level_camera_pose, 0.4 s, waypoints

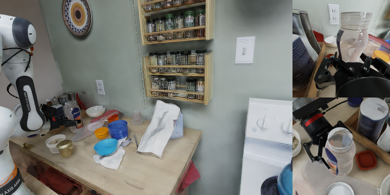R -480 441 944, 63 27 73, 76 -1 -65, 87. Camera 516, -3 34 94, 100 10 0
R380610486563527573576499435087

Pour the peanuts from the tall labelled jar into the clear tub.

R380608487563527573576499435087
